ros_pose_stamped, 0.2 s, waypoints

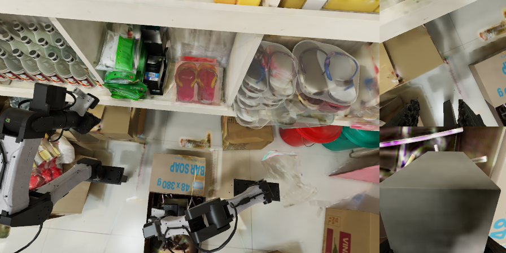R -131 18 196, 26 -2 -97, 96 8 26, 47. L 181 327 599, 41 -19 -89, -42 -91 0, 35. Camera -47 -48 1233, 35 2 -94, 10 -100 1
right_pose: {position: {x: -0.1315, y: 0.0180, z: 0.1964}, orientation: {x: 0.674, y: 0.727, z: 0.081, w: 0.103}}
right_gripper: {position: 0.0467}
left_pose: {position: {x: 0.1811, y: 0.3268, z: 0.5991}, orientation: {x: 0.950, y: -0.208, z: 0.227, w: 0.049}}
left_gripper: {position: 0.0352}

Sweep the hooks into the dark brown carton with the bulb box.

right_pose: {position: {x: -0.1224, y: -0.0044, z: 0.1814}, orientation: {x: 0.683, y: 0.717, z: 0.091, w: 0.104}}
right_gripper: {position: 0.0006}
left_pose: {position: {x: 0.1813, y: 0.3270, z: 0.5992}, orientation: {x: 0.950, y: -0.208, z: 0.227, w: 0.049}}
left_gripper: {position: 0.0363}
